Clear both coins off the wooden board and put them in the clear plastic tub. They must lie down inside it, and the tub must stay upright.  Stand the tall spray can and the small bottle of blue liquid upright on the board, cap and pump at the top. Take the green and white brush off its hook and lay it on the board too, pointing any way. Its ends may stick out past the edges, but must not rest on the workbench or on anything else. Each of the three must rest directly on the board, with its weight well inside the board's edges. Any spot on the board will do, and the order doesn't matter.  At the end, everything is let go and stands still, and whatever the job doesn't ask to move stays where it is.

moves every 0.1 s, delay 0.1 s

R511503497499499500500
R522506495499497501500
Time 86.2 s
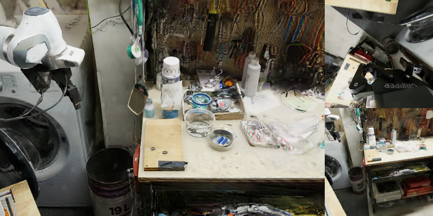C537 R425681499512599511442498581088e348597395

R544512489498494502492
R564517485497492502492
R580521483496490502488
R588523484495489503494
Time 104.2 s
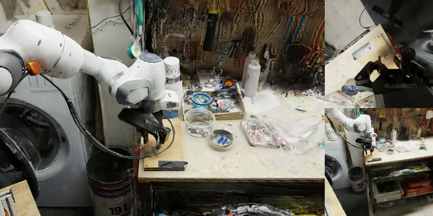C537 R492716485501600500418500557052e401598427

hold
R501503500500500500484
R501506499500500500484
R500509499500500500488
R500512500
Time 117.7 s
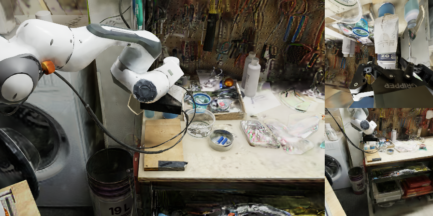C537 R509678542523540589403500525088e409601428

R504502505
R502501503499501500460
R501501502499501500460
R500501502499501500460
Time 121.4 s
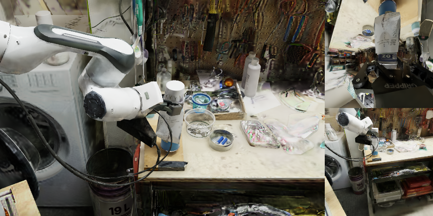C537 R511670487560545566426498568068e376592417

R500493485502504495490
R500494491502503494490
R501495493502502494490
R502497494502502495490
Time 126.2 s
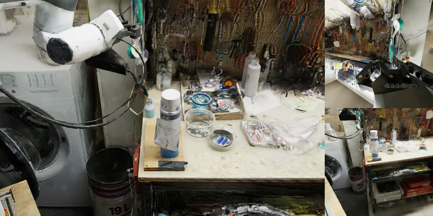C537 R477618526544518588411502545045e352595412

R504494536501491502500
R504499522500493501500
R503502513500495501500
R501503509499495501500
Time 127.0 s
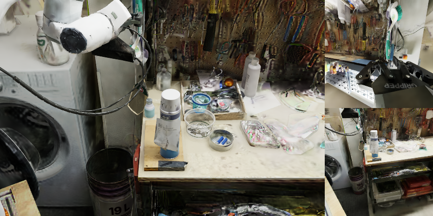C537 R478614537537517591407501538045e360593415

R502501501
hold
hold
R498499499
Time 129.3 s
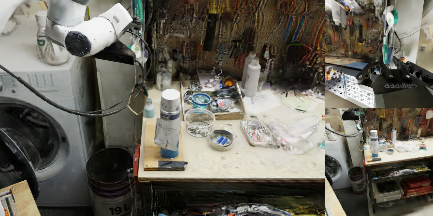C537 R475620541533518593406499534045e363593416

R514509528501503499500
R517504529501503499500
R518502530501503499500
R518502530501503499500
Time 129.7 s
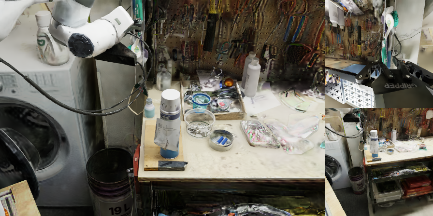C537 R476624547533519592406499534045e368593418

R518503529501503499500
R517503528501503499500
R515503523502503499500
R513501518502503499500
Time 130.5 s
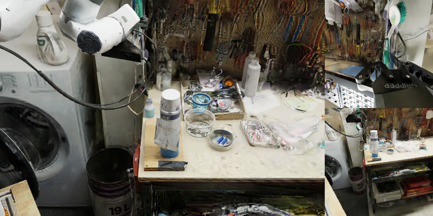C537 R480625555534518592406500534044e377593422

R505500507500502500460
R505500507500502500468
R504501505500501500477
R504502502500501500479
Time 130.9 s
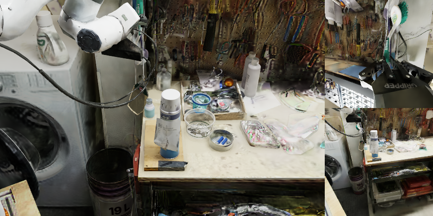C537 R481625556535518592407500536022e378593423

R503502501500501500479
R502502499500501500479
R501502499
R501502498
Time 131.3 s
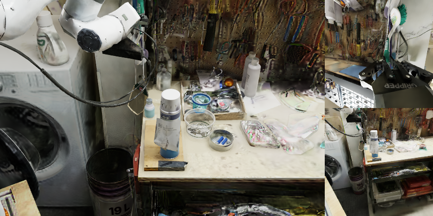C537 R481624557536517592407500536021e379593423

R501502498
R501502498
R501502498
R501502498
R501502498
R501502498
R501502498
R501502498
R501502498
R501502498
R499499497
R497496496
R493495493
R488494490
R480493485
R471492480
R469494478497494501490
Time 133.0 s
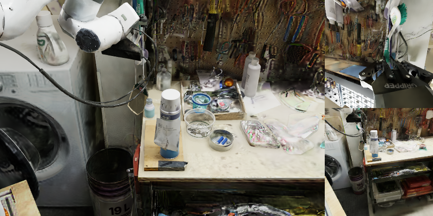C537 R481625556536518591407500537021e378593423

R470495478494489502490
R472502480487481503490
R474509481483475504490
R477523478476473506490
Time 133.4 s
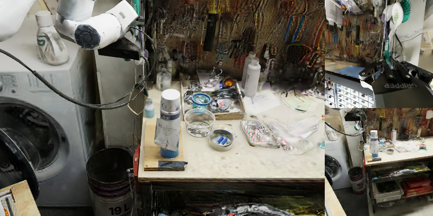C537 R477624551528525593404502529021e373592420

R480536474471474507490
R487550468466480507490
R494555466464486506490
R500558465462492505490
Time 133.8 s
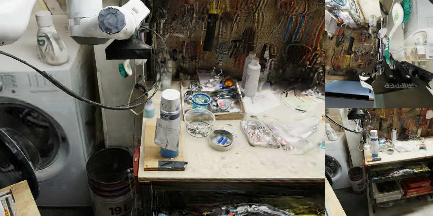C537 R475635544507551586400504506021e376592419

R503560464461495505490
R506561463460497504490
R508562462460498504490
R510561461459499503490
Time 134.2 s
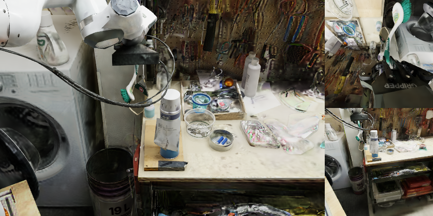C537 R478655533502580560400504499021e382593421

R511561460459500503490
R513560458459500502490
R514559457459501502490
R516558457459501501490
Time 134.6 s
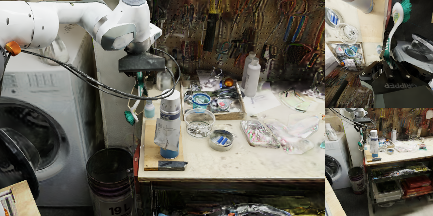C537 R482676522501597524400502495021e394596425

R517557458458502501490
R519560463465503500490
R523562467472503499490
R523554472481504499490
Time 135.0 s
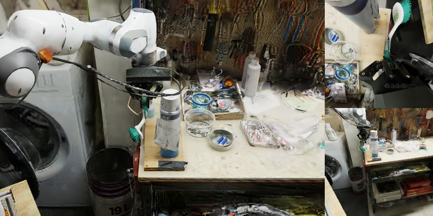C537 R486697512500599489400499493021e408602431

R521543475487504499490
R516525481491504498490
R513512486494503496490
R510504490495503495490
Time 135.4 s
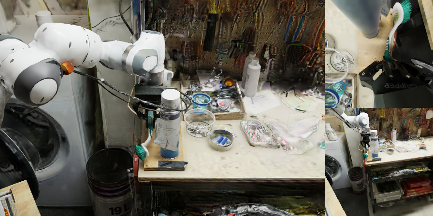C537 R490714507497598480400496494021e417609435

R509502491495503495490
R508503491495503495490
R508506490495502496490
R508504490495502496490
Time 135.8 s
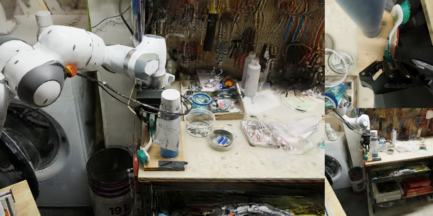C537 R491717507497598480400496494021e418610436

R508503490495502496490
R508503490495502496490
R508503490495502496490
R508503490495502496490
R508503490495502496490
R508503490495502496490
R508503490495502496490
R508500490495502496490
R509496490495502496490
R511496490495501496490
R513495490495499496490
R513497490495499496490
R512498490495499496490
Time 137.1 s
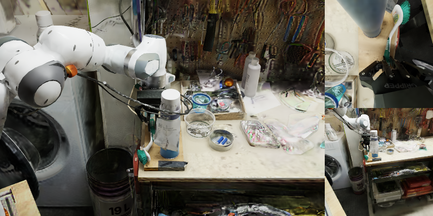C537 R492717507498598479400497493021e419610436

R510501490496500496490
R510503490496500497490
R509503490496500497490
R509503490496500497490
R509503490496500497490
R509503490496500497490
R509503490496500497490
R509503490496500497490
R509503490496500497490
R509503490496500497490
R510501490496498497490
R511500490496497497490
R511502490495497497490
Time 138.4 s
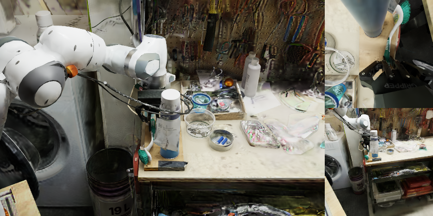C537 R492717507499598480400497492021e419610436

R511503490495498496490
R510503490495499496529
R510503490495500497529
R509503490496500497529
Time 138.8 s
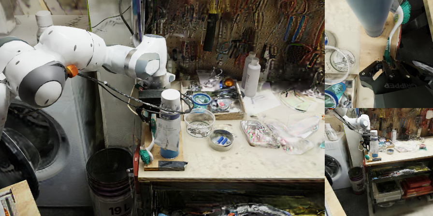C537 R493717508499598479401497490025e419610436

R508500490496500497521
R506495493497501497512
R503492496498501498500
R500493498
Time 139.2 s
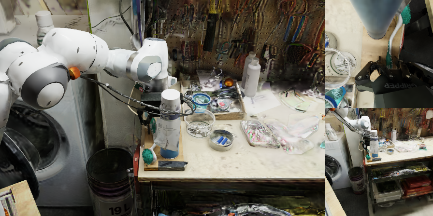C537 R495719506501597477401499489051e420611437

R498494497
R497496496
R496497495
R497497495
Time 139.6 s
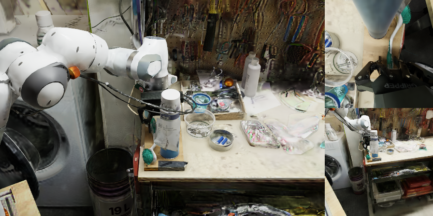C537 R496718506502597477401500490051e420611437

R497497496
R498498497
R498488501
R497478504
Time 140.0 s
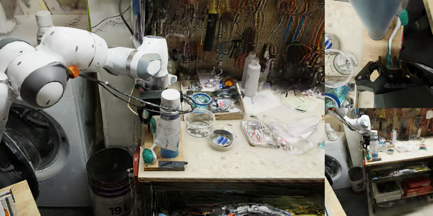C537 R496717505502597476400499490051e419611437

R496460511502502499500
R495446518504503499500
R492450526510508499500
R488461531515513498500
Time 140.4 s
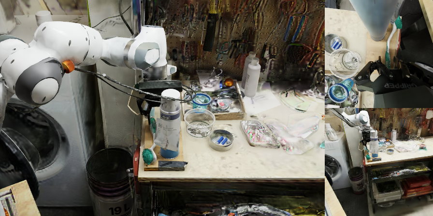C537 R496706507504597476400503492051e416609436

R486478536521518497500
R486491540525522496500
R486500541528524495500
R486502539529526494500
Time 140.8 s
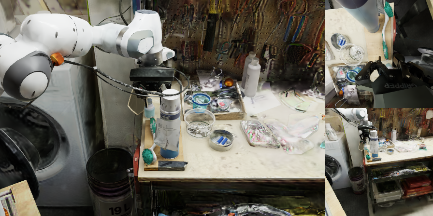C537 R493697518507600493401507511051e411605434

R486501535529526494500
R486499532528525493500
R487498524523521494495
R488498518519517496495
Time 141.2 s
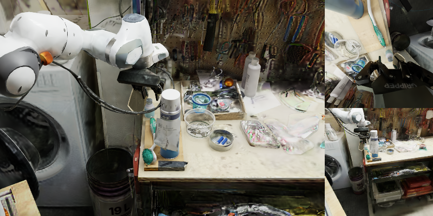C537 R490696531515597518407508537050e405601432

R492499509513511498500
R495500504509507499500
R498500501506504500500
R499500501505502500500
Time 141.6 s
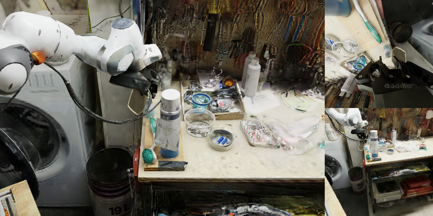C537 R488696534520594526412506547045e402599431

R499500501504502500500
R500500501504501500500
hold
hold
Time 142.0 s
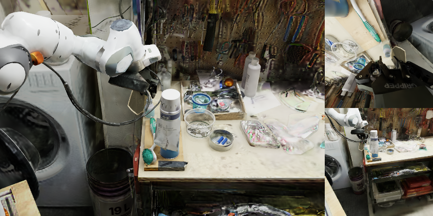C537 R488696535521594528413505549045e401599431

hold
hold
hold
hold
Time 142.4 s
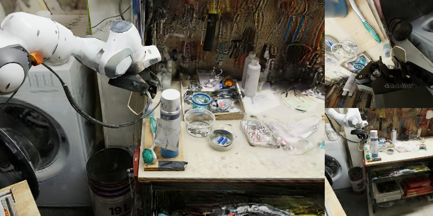C537 R488696534521593529413504549045e401599430

hold
hold
R500508506501500501500
R499516512503500503500
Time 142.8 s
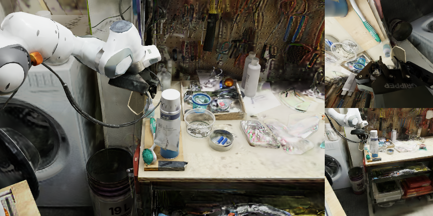C537 R488696534521593529413504549045e401599430

R500522515503500503500
R502526517503500503500
R504527516502500502500
R505526516
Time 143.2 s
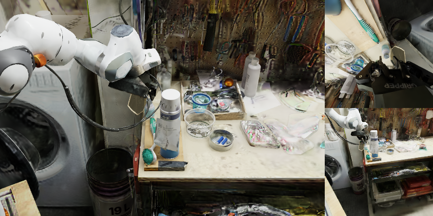C537 R487700536519593531413502549045e403600431

R506524515
R506522515
R506517514
R507512512
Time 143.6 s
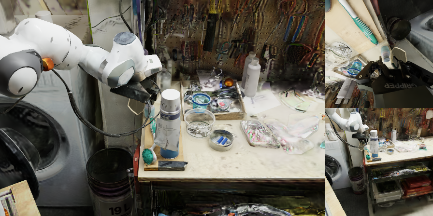C537 R487706538518593533413499549045e406602433

R507508511
R508506510
R507505509
R507505508
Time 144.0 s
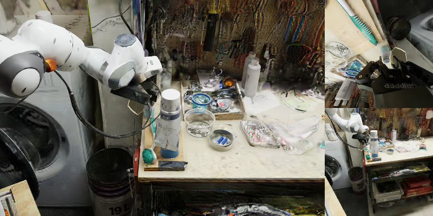C537 R487707539517593533413499548045e408603433

R507505508499501499460
R506505507499501500460
R504505506500501500460
R503503503500500500468
